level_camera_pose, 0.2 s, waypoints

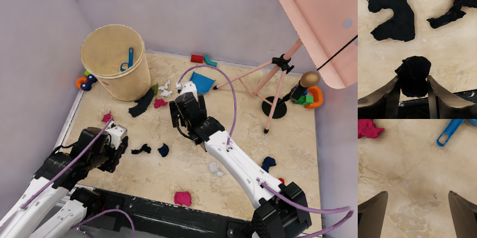R 30 654 247, -14 73 67, 98 -1 21, 82. L -255 666 69, 14 94 31, 90 1 -43, 34. Camera 751, 0 94 33, 100 0 0
R508663312486573567598499521082 L436666267514594531590501457034

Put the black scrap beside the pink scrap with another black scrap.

R483667329481569570596498529083 L414671275511592537594502467000
